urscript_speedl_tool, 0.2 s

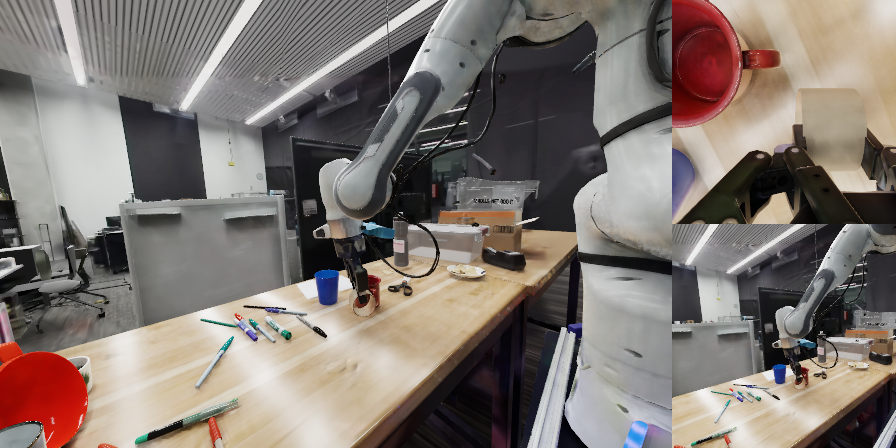R 52 245 530, 17 98 5, 19 1 -98, 41. Camera 329, 0 10 99, 100 5 0

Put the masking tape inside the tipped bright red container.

speedl(in_tool([0.016, -0.001, -0.097, 0.00, 0.00, 0.00]), a=5)
rq_move(252)
